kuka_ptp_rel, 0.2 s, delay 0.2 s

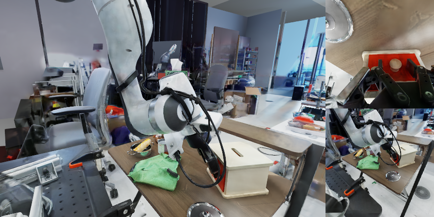R joints 9 49 -17 -113 -24 185 49, 672 -65 54, 39 -17 -91, 40 92 0, 50. Camera 284 -402 387, 48 84 -24, 87 -50 0

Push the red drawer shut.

PTP_REL {A1 0.19, A2 -0.13, A3 -0.15, A4 -0.24, A5 0.02, A6 0.10, A7 0.07}
GRIP(49.7)
